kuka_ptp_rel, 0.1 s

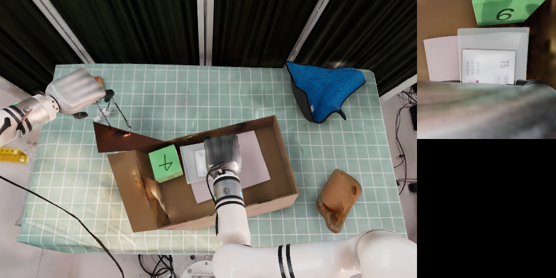R joints 93 -86 33 -103 30 82 -73, 438 -7 164, -5 22 -97, 97 24 0, 76, tips -21 82 136, -30 145 144, -35 81 90, -47 85 70, -64 83 60. L joints -44 -77 -86 -43 63 -52 82, 563 307 214, -18 -15 -97, 66 -75 -1, 53, tips 37 86 127, 55 132 138, 46 80 79, 61 79 68, 78 78 56. Camera 301 20 844, 28 -1 -96, 3 -100 2

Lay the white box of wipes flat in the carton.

R: PTP_REL {A1 0.04, A2 -0.06, A3 -0.03, A4 0.13, A5 0.01, A6 -0.05, A7 0.00}
R: GRIP(84.6)
L: PTP_REL {A1 0.86, A2 -2.23, A3 -1.30, A4 0.93, A5 -0.24, A6 0.34, A7 7.56}
L: GRIP(50.7)
